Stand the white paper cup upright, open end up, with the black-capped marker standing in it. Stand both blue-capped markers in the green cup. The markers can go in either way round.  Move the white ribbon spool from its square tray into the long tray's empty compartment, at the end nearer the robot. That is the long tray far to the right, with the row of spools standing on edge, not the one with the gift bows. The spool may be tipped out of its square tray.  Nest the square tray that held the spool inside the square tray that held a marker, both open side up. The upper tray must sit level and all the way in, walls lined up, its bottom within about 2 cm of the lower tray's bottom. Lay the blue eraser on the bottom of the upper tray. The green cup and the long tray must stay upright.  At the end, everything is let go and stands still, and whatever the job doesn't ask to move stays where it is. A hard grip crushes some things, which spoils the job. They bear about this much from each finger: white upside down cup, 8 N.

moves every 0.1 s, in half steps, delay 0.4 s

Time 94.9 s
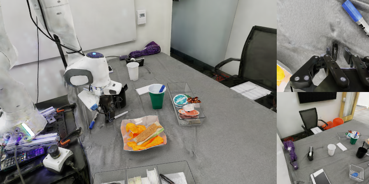C534 R454649409500600500442500582034e407484399

R500506500
R500506500500500500466
R500506500500500500466
R499506498500500500468
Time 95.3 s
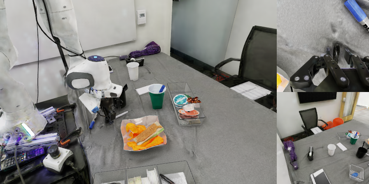C534 R454651409500600500442500582034e411486399

R494506499501500502478
R492508498501500502485
R492508498501500502485
R492508498499500503485
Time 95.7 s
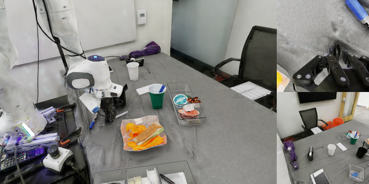C534 R455651409501600500442501582019e411486399

R492508498
R492508498
R492508498
R492508498
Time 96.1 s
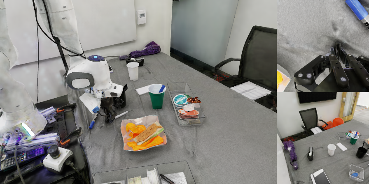C534 R455651409501600500442501582015e409485399

R492476498
R492444498
R491408494
R494374492
R491368465
R482376435
R477382435503508501490
R478384447505516504490
R488366501508528509490
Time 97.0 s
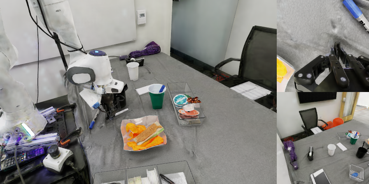C534 R457642409499600500442500582015e401481397

R497348548512540511490
R511342594515552514490
R520344625516556516490
R523358647518558519490
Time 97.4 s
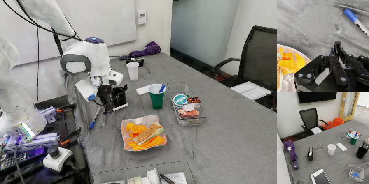C534 R457628402497600500449498586015e385474392

R524374656520558522490
R528388660523556526490
R532396663524554527490
R537406666526552531490
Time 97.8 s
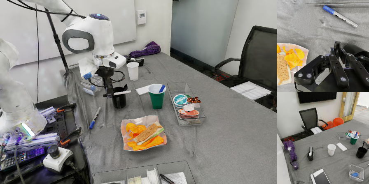C534 R460609413491599506471492595015e373472391

R540414671525552533490
R544422676528550537490
R544426681529548538490
R545430682530548540490
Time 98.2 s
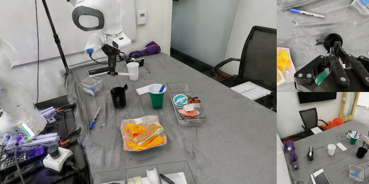C534 R465591438485597521505480598015e374472393

R545432685529548543490
R546436687532548546490
R547438689534546549490
R547444689538546552490
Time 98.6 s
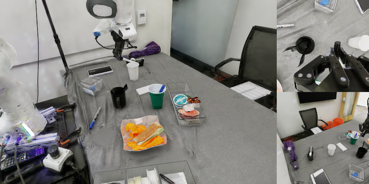C534 R472582462478590537535472589015e383474398

R547450689540548555490
R548462686544548560490
R548474686547548565490
R548502673549548568490
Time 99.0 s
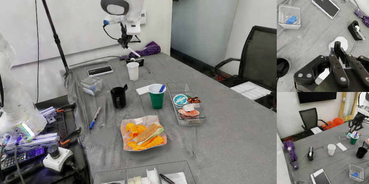C534 R479575488472578556563471572015e396479403

R549528660552548569490
R530550618544538557490
R509560581535530544490
R486550536524518525490
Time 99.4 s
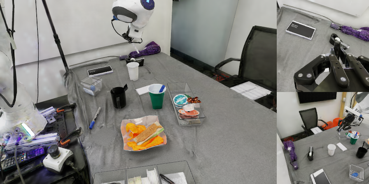C534 R484574514469554578587482547015e409488409

R471534508518510509490
R476502497514506500490
R484480494511506495490
R492466498508504494490
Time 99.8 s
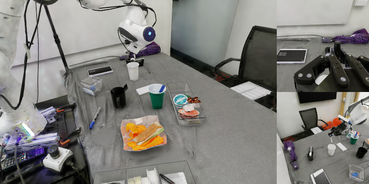C534 R485587527471534590595500531015e420497414

R494464499508504494490
R494464499508504494490
R494464499508504494490
R492468496505502494490
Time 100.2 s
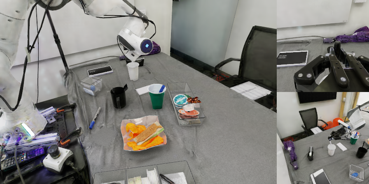C534 R482593528472529591596504528015e423500414

R493478493
R494486495
R495494496
hold
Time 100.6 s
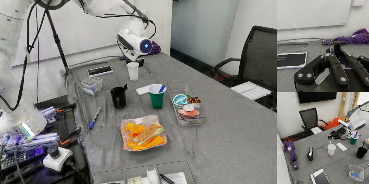C534 R482591528473527593596502527015e422499413

R501504502
R504504502
R505504504
R505504504
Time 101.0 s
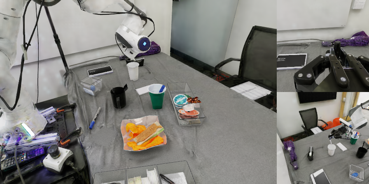C534 R481588527474527593596500527015e420497413

R505504504
R505504504
R505504504
R505504504
R505532504
R505560504
R505588504
R506606505
R509604506
R513598508
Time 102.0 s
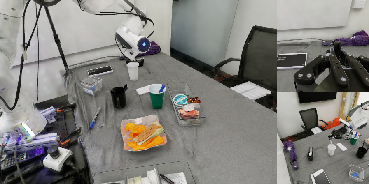C534 R481591527474528592596500527015e422499413

R513578508
R516560509
R515548507
R513542505
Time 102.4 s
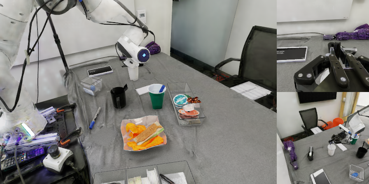C534 R480607526474528592596501527015e427505415

R512530506
R509518506
R508510504
R508504504
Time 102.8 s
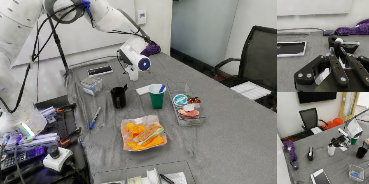C534 R481615527474527593596501527015e431511416

R508502504500500500515
R505502504500500500515
R504504502500500500515
R501504502500500500508
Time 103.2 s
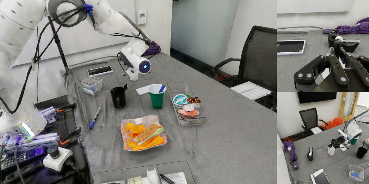C534 R481617527474527593596501527015e432513416

R499504503
R497502502
hold
hold
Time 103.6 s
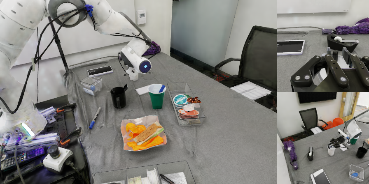C534 R482617527474527593596501527030e432514416

hold
hold
hold
hold
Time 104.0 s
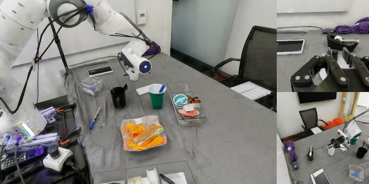C534 R482618527474527593596501527030e432514417

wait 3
R506478477
R513458455
R515430434498496497500
R511406420494490495500
R488374416484474487500
R466352419474460484500
R451344422467450477500
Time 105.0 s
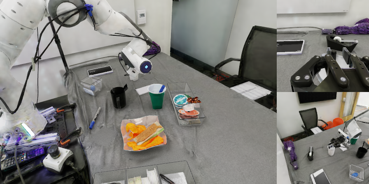C534 R485615525475525593596499527030e431512415

R443346425464444472500
R441374417463436467500
R442402411461430464500
R443438403462426463500
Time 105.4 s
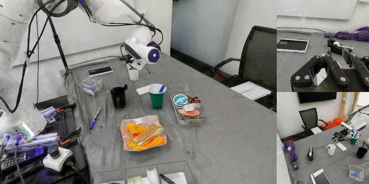C534 R485595515462533586590491543030e425502411

R445460399465424463500
R446482396471420464509
R447494391476416465509
R446510386479414466507
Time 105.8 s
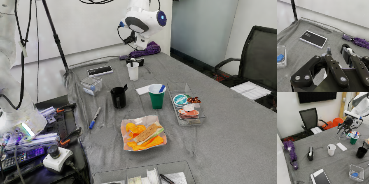C534 R475576502442553562565485574030e417493409

R447518384483412468500
R446530382484410470500
R443538382486408473500
R438552378489406476500
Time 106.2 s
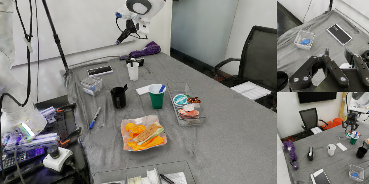C534 R466573487433569527526487596040e413490410

R434560376490404478500
R434574376491404480500
R437584380494402480500
R441598383496402483500
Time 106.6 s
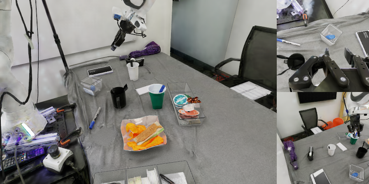C534 R458578471437577492479493597039e409487411

R443606386497400485500
R450618391497400488500
R454626398498400489500
R460636413497406492500
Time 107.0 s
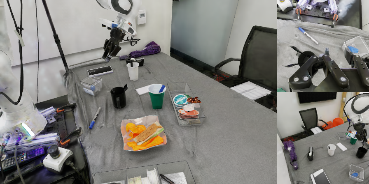C534 R449591456452579462436498577039e401483412

R467644428499412496500
R476650444501418497500
R483658458500424500500
R489642474501436502500
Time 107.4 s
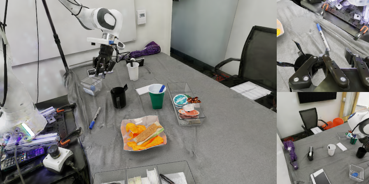C534 R441610441476578442408501539039e396481412

R491626487502448503500
R500584500504468499500
R505546511505482497500
R510520518507490493500
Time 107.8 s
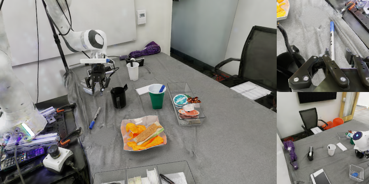C534 R436632431499575434400500502039e399484415

R513506523509492492500
R514504524509494492500
R513504523509494492500
R510502515505496494500
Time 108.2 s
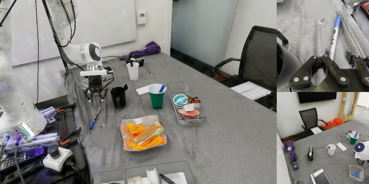C534 R434642429503575433401496491039e405488419

R506498508504498495500
R502498503
hold
hold
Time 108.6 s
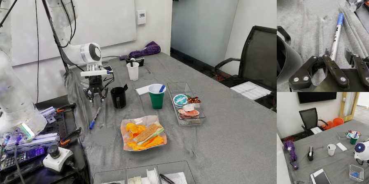C534 R436643431506576435401498488039e405488419

R499496498
R499496498
R499496498
R496498498
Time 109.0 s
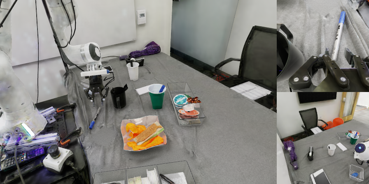C534 R436643432508577436401500488039e405488419

R496498498
R496500498
hold
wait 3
R498516497500498500500
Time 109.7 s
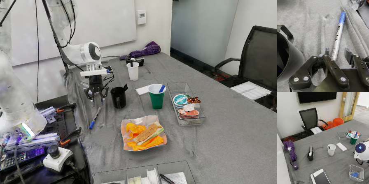C534 R436642431508577436401500488039e405488419

R495532493500496500500
R497544488
R499556484
R500552486
R503544491
R504534495
R507526500
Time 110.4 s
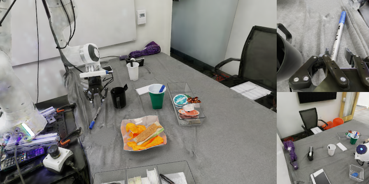C534 R436644430510577437401501486039e405488420

R508520502
R508518502
R508518502498500501461
R508518502498500501461
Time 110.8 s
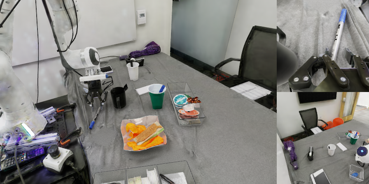C534 R435648428509577437401500486039e408491421

R508518504498500501464
R506514505500500500473
R503510505500500500483
R499510503500500500487
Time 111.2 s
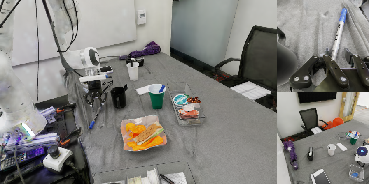C534 R435649428510577437401500485032e408491421

R499510503500500500487
R499510503501500502487
R499510503
R499510503
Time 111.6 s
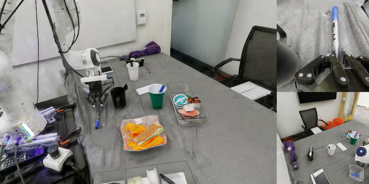C534 R436650428510577436401501485013e409492422

R499510503
R499510503
R498480511
R496450519
R496412529
R495376532501500504490
R506338523503500515490
R518316512505498525490
R538306498513498537490
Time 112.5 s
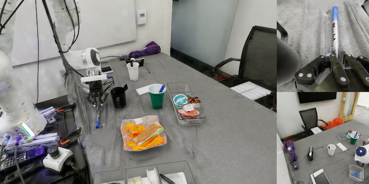C534 R436648431510577437401501486013e406490420

R553304488519498545490
R569316487528498551490
R579328492535496554490
R592344500543494555490
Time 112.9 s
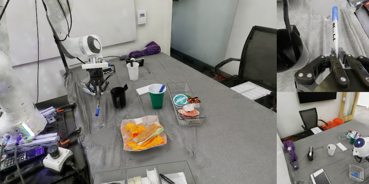C534 R440628437503579439401494487013e397482414

R599356507550492555490
R609368515557490551490
R617378522564488548490
R629394528573486542490
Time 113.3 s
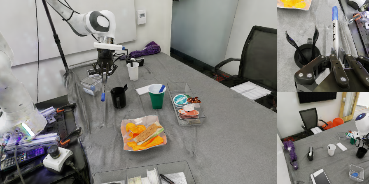C534 R454602436484586451405474484013e390477405

R638406534581484537490
R644426537590482525490
R648440539598480515490
R637476537600480501490
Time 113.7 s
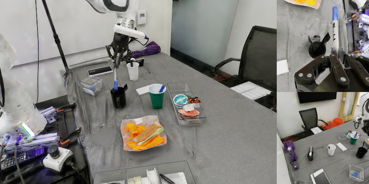C534 R473583436468591475412462473013e395478401

R627506537601480489490
R596532534588484483490
R573546532575488478490
R540526533552490484490
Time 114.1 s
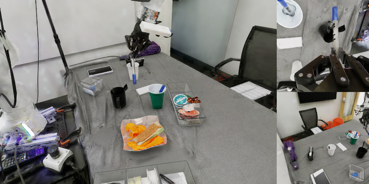C534 R495575438462592513416472454013e409485397

R514502534533490487490
R498480533520492491490
R493468532516492491490
R491466526515494494490
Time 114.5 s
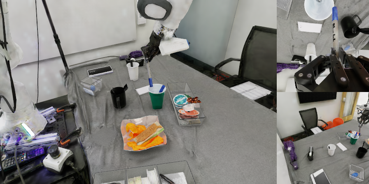C534 R509584438468584543416496445013e418490392

R492466520515494494490
R492472510511496495490
R491480504508496497490
R488490501
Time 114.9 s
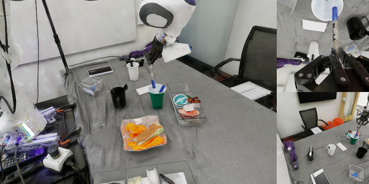C534 R510586441468583546417500444013e419492391

R486498500
R487502499
R490504500
R494502499
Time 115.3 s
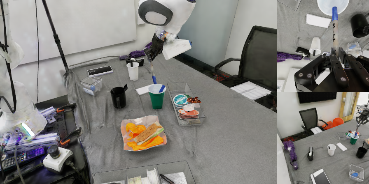C534 R511582442470581550418505442013e418491390

hold
hold
hold
hold
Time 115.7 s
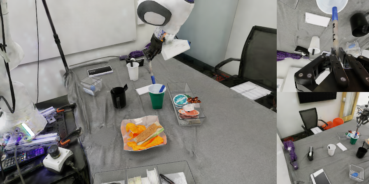C534 R509582442469581550419505442013e418491390

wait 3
R508500509501516497490
R517502518499530496490
R523504523499544491490
R523506526496550491490
R516514523495546493490
R510524522495542493490
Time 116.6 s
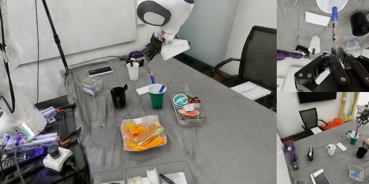C534 R510582444471580552417506445013e417490390

R507544514495530496490
R506560508496520498490
R507572503496512501490
R510578500497508499490
